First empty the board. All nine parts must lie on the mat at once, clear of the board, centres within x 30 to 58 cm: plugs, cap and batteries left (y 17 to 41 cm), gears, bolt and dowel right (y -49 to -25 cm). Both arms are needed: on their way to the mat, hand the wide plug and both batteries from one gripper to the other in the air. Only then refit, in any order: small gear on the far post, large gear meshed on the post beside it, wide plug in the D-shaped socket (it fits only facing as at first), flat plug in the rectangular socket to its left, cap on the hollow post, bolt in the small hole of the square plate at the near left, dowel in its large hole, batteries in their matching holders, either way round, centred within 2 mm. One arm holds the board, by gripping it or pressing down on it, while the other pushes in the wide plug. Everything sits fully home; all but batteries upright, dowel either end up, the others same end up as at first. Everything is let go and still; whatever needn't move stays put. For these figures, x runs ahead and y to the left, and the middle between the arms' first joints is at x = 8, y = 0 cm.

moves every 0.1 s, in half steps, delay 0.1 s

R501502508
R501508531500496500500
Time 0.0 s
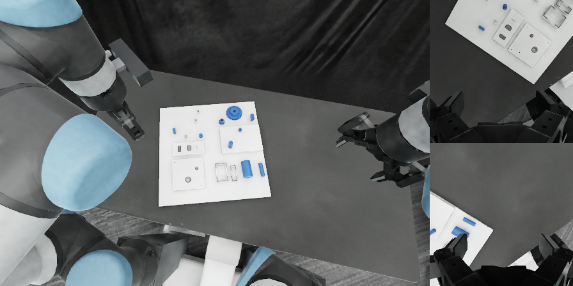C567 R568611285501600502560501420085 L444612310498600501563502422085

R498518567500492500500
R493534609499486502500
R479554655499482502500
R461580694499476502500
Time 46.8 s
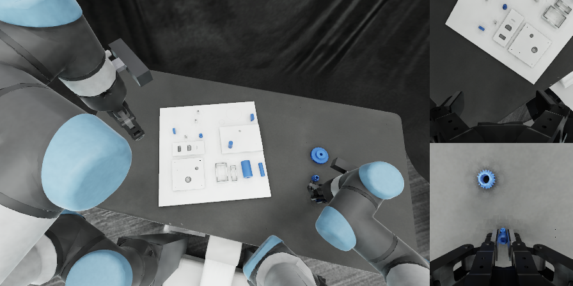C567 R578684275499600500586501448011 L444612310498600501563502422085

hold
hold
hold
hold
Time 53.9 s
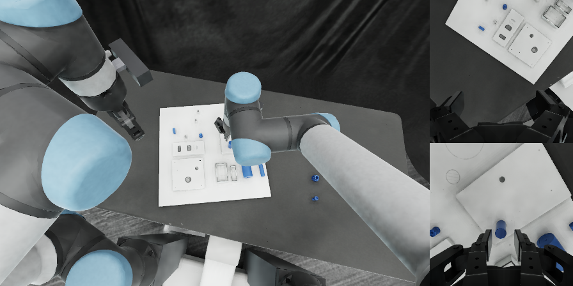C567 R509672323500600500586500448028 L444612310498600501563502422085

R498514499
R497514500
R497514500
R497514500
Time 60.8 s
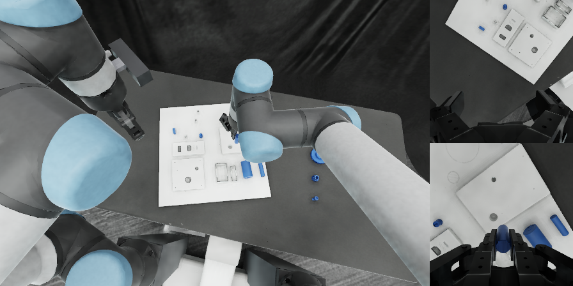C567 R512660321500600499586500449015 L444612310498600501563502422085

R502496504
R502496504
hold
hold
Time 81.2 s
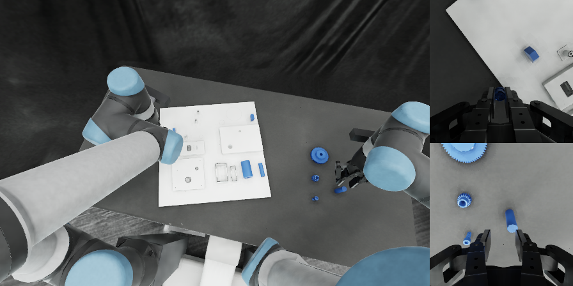C567 R596670285498596474598496478031 L438681334500600500586500449012

L454514471
L477506487
L491502495
L496500499
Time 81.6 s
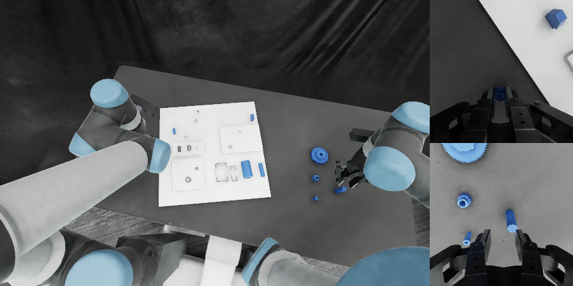C567 R596670285498596474598496478031 L430683329500600500586500449012

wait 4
L502502501
L502504501
L502506501
L503508500
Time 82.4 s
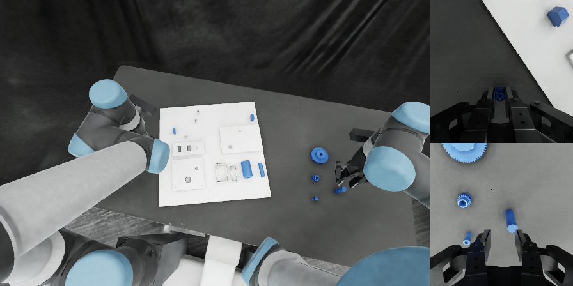C567 R596670285498596474598496478031 L430683329500600500586500449012

L501510498
L501510498
L501512498
L501512498
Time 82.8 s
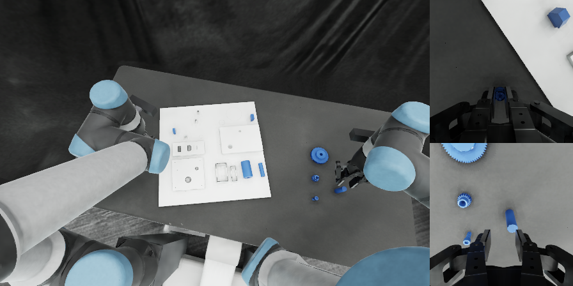C567 R596670285498596474598496478031 L430684329500600500586500449012

L501512498
L500512497
L500512497
L500512497
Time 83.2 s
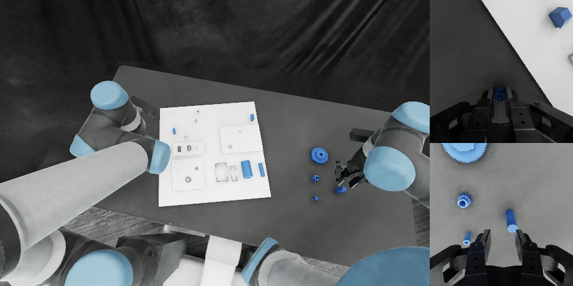C567 R596670285498596474598496478031 L430685329500600501586500449012

L500510497
L500510497
L500508497
L500508497
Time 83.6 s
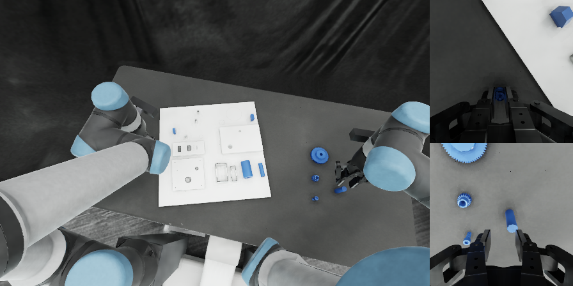C567 R596670285498596474598496478031 L430686329500600501586500449012

L500508497
L500506497
L500506497
L501504498
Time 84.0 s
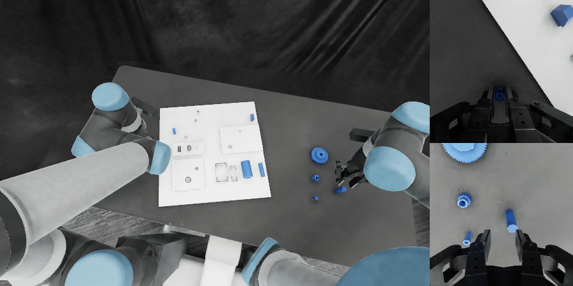C567 R596670285498596474598496478031 L430686329500600500586500449012

hold
hold
hold
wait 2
L500498500500500500517
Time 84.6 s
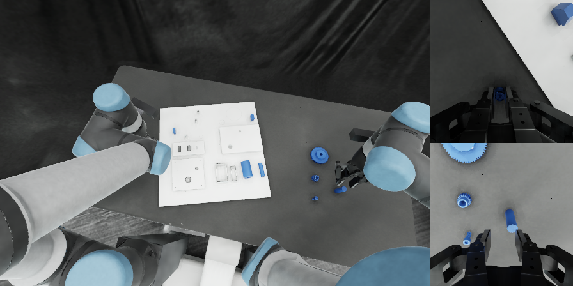C567 R596670285498596474598496478031 L430687329500600500586500449012

L500498500500500500517
L500498500500500500517
L499498502500500500517
L499496502500500500509
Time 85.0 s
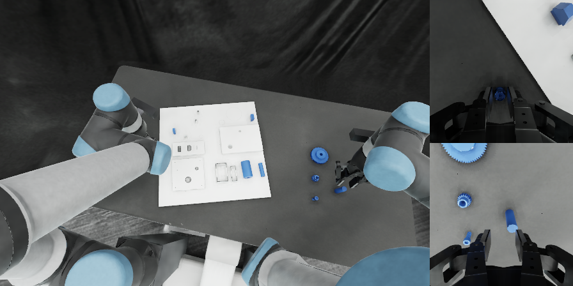C567 R596670285498596474598496478031 L430687329500600500586500449024

hold
L499488502
L499480502
L502462501501488498500
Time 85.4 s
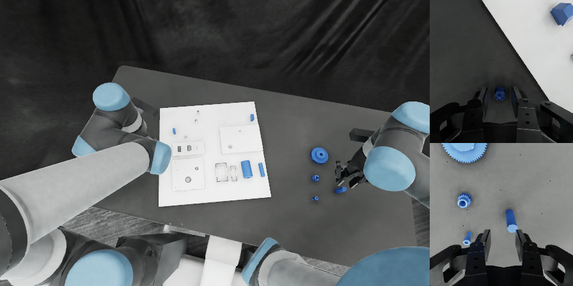C567 R596670285498596474598496478031 L430686329500600500586500449029

L502448501501476498500
L509440505500462500500
L515438507500454500500
L524446511500450500500
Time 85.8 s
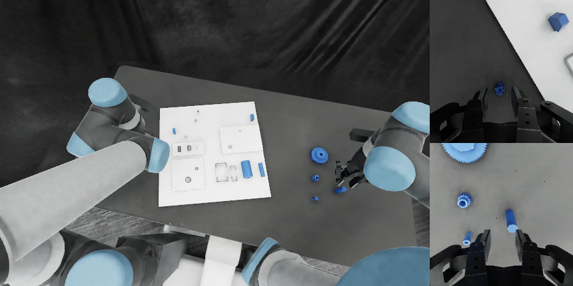C567 R596670285498596474598496478031 L430681329500600500590500456029

L532454515500448500500
L527468514500460500500
L521480509500472500500
L513488506500484500500
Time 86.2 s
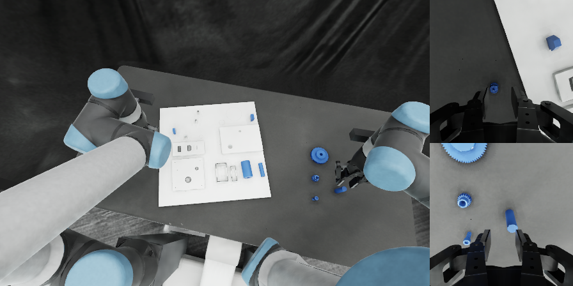C567 R596670285498596474598496478031 L433675330500600500597500475029

L508494503500492500500
L503498502
hold
hold
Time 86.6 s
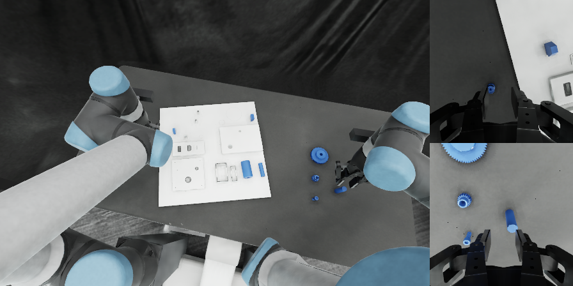C567 R596670285498596474598496478031 L434674331500600500598500480029

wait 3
L509502505500498500500
L532504518500486500500
L564508533500472500500
L596512546500456500500
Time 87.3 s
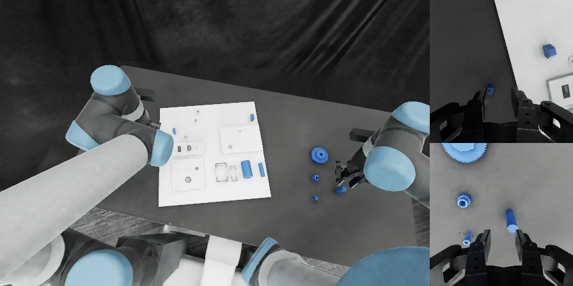C567 R596670285498596474598496478031 L436674332500600500598500482029

L619516553500446500500
L623518551500444500500
L606516541500454500500
L573512527500468500500
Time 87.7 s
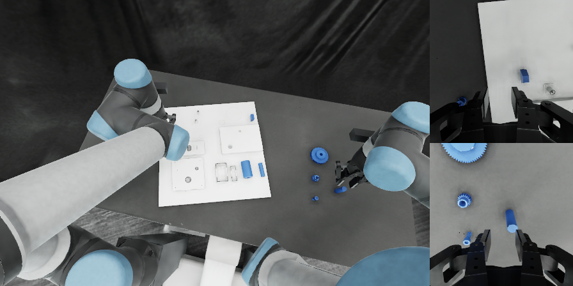C567 R596670285498596474598496478031 L448676337500600500600500501029

L546508516500480500500
L524506509500490500500
L512504504
L504502501
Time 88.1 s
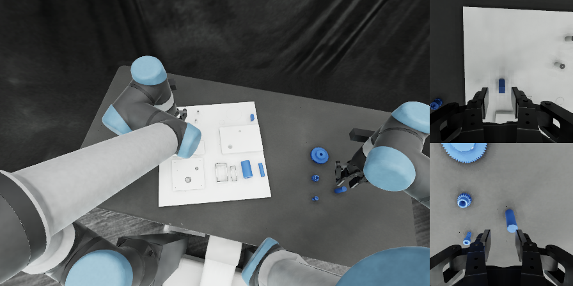C567 R596670285498596474598496478031 L455677340500600500599500512029

hold
hold
hold
hold
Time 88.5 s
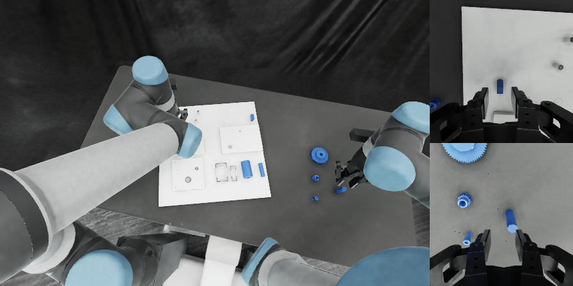C567 R596670285498596474598496478031 L456677340500600500599500513029

L500502500
L500504500
L500506500
L500508500
L498508499
L498510499
L500510497
L500510497
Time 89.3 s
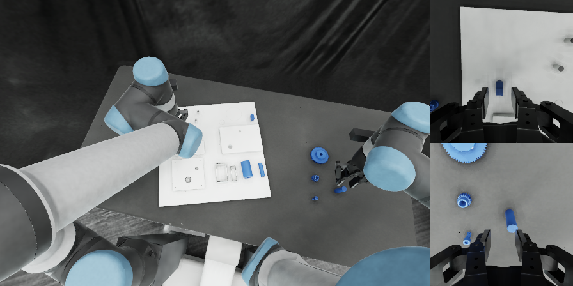C567 R596670285498596474598496478031 L456678340500600500599500513029

L500510497
L498510496
L497510498500502500500
L497510498
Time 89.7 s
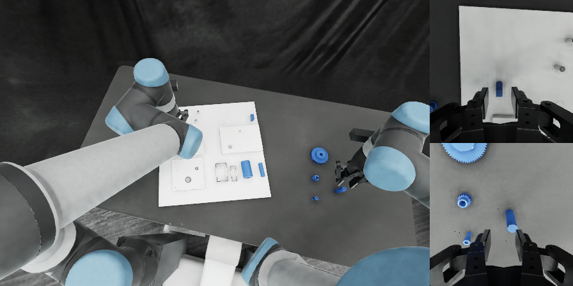C567 R596670285498596474598496478031 L456679340500600500599500513029

L498510499
L498510499
L500510497
L498510496
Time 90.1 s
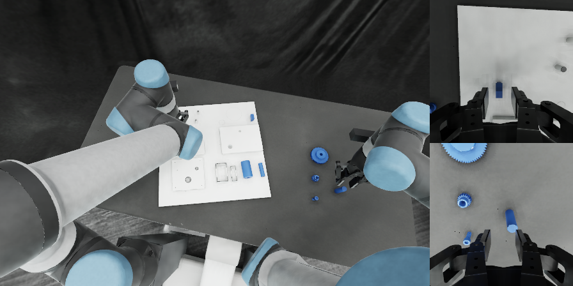C567 R596670285498596474598496478031 L456680340500600500599500512029

L498510496
L498510496
L497510498
L498510499499502502500
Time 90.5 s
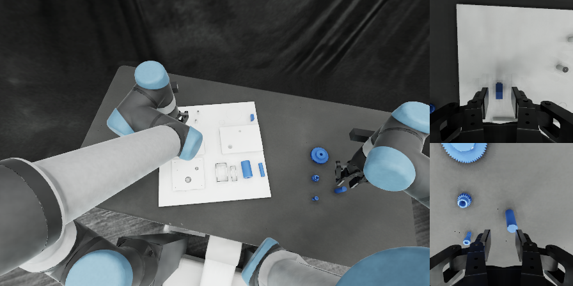C567 R596670285498596474598496478031 L456681340500600500599500512029

L498510499
L498510499
L498510499
L498508499
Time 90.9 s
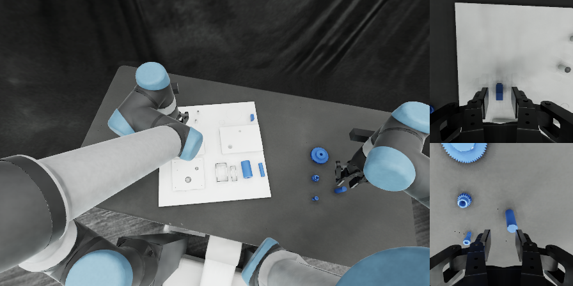C567 R596670285498596474598496478031 L456682340500600500599500511029

L498508499
L498508499
L498510499
L500510497
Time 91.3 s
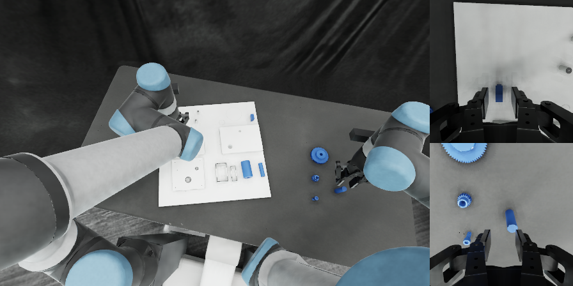C567 R596670285498596474598496478031 L456683340500600500599500511029

L500508497
L498506496
L497504498
L497502498
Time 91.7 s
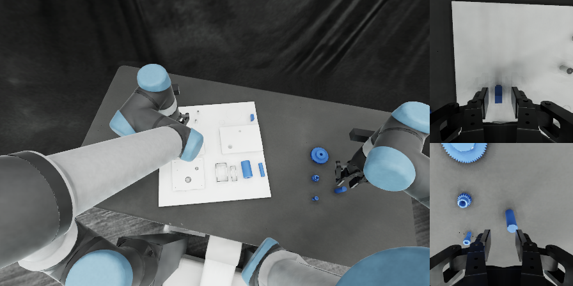C567 R596670285498596474598496478031 L456684340500600500599500511029

hold
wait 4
L500498500500502500471
L500498500500502500471
L500498500500502500471
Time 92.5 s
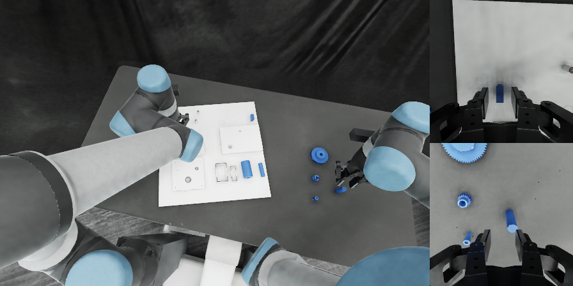C567 R596670285498596474598496478031 L456684340500600500599500511029

hold
L502498501500500500485
L502496501501500498491
L502486501501500498491
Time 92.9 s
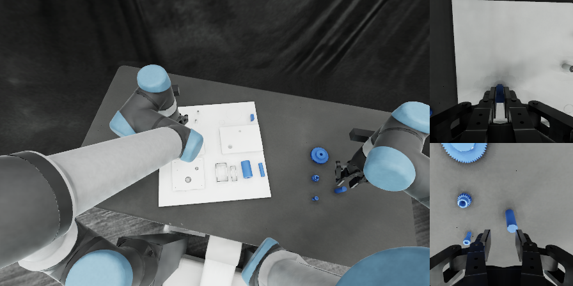C567 R596670285498596474598496478031 L456684340499600500599501510009

L502476501501500498491
L499458502
L499442502
L492434504500498500491
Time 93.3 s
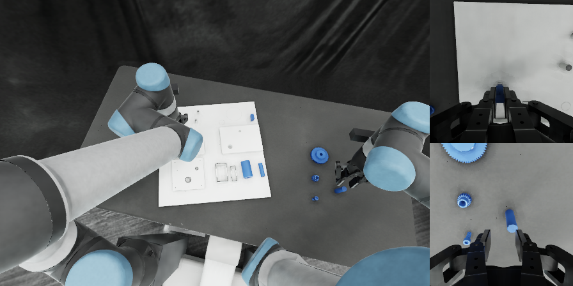C567 R596670285498596474598496478031 L456681340500600500600500510009

L484432508
L474440510
L467448512
L471464510
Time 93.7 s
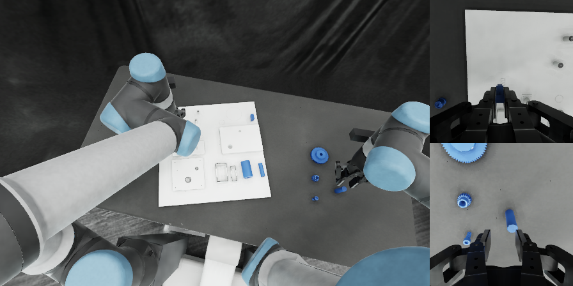C567 R596670285498596474598496478031 L454674340500600500599500510009

L479476507
L488486506
L495494503
L498496503
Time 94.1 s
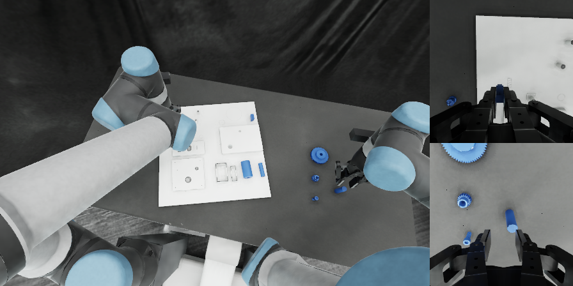C567 R596670285498596474598496478031 L451671341500600500599500511009

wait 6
L473516512500498500491
L411548534
L349582551500496500491
L331592552
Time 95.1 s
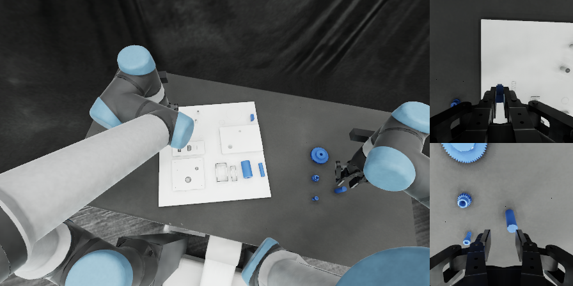C567 R596670285498596474598496478031 L447672343500600500599500511009

L362576539
L406554522
L447532512
L473518504
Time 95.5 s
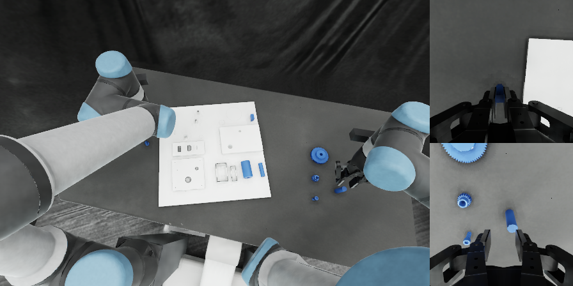C567 R596670285498596474598496478031 L431681348500600500599500513009

L489510501
L494506501
L498504499
hold
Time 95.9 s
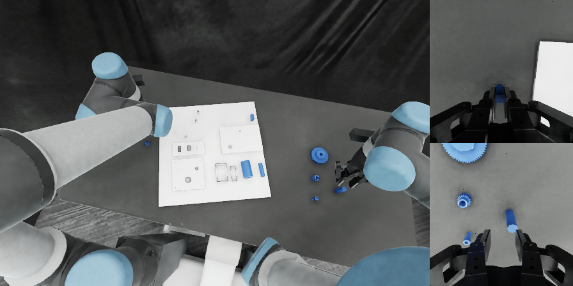C567 R596670285498596474598496478031 L428682349500600500599500513009

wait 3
L501502498
L501504498
L501506498
L500508500
L500508500
L500508500
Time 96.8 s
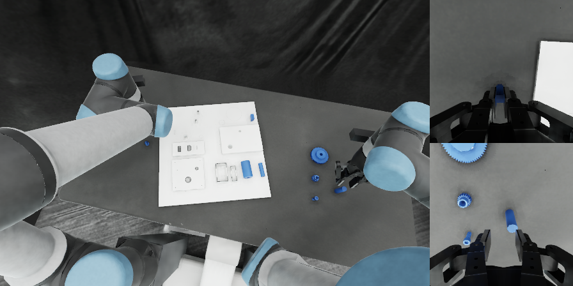C567 R596670285498596474598496478031 L428683349500600500599500513009

L500508500
L500508500
L500510500
L500508500
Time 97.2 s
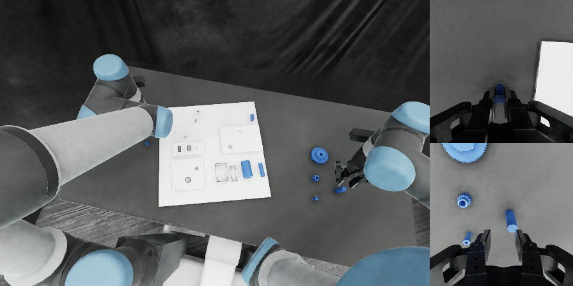C567 R596670285498596474598496478031 L428684349500600500599500513009

L500508500
L500506500
L500506500
L500506500
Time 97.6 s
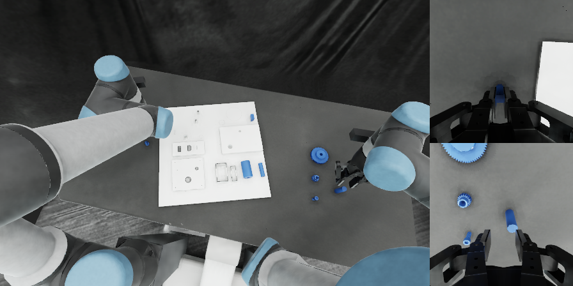C567 R596670285498596474598496478031 L428685349500600500599500513009

L501504498
L501504498
hold
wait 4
L500500500500500500517
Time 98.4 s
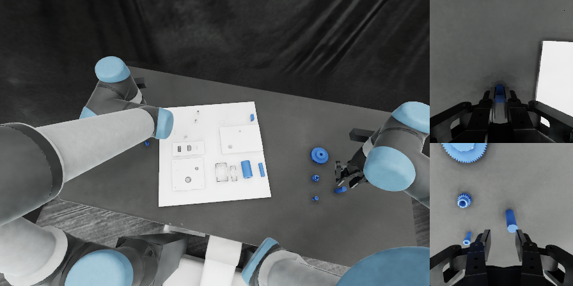C567 R596670285498596474598496478031 L428685349500600500599500513009

L500498500500500500517
L499498502500500500517
L499498502500500500517
L499498502500500500508
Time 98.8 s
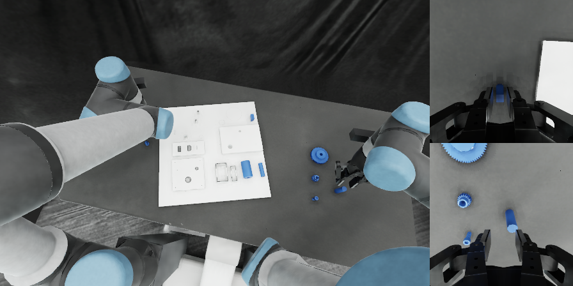C567 R596670285498596474598496478031 L428685349500600500599500513022

hold
L499488502
L499480502
L500462500504516495500
L502444501506532492500
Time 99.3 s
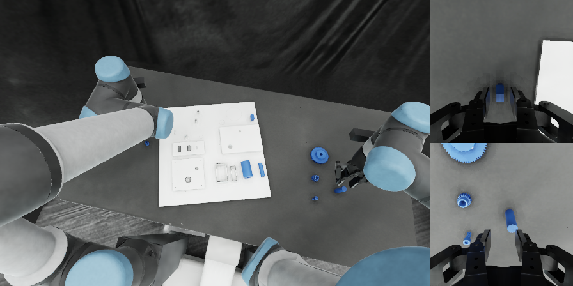C567 R596670285498596474598496478031 L428685349500600500599500512026

L508438496512546489500
L515436491514556486500
L522442485515560484500
L529450480515564484500
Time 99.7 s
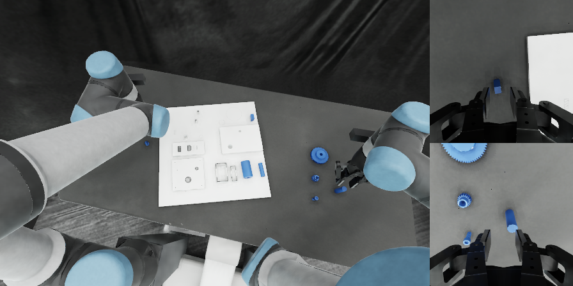C567 R596670285498596474598496478031 L429678348504600503600496496026

L524464483512548489500
L517478488509534492500
L509488492505518497500
L507494495502510497500
